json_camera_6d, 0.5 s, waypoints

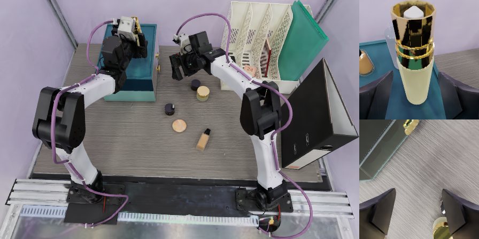R 4 -204 932, -55 -12 83, 75 -50 43, 72. L -166 -314 850, 24 -84 49, 97 22 -10, 66. Camera 834, 1 -48 -88
{"right": {"position": [0.004, -0.204, 0.932], "rotation": [-0.355, -0.860, -0.366, 0.755, -0.495, 0.430], "gripper": 0.072}, "left": {"position": [-0.166, -0.314, 0.850], "rotation": [0.022, -0.496, -0.868, 0.970, 0.221, -0.102], "gripper": 0.066}}

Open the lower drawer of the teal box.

{"right": {"position": [-0.044, -0.248, 0.996], "rotation": [-0.474, -0.375, -0.797, 0.313, -0.917, 0.246], "gripper": 0.073}, "left": {"position": [-0.166, -0.314, 0.850], "rotation": [0.023, -0.496, -0.868, 0.970, 0.221, -0.101], "gripper": 0.066}}
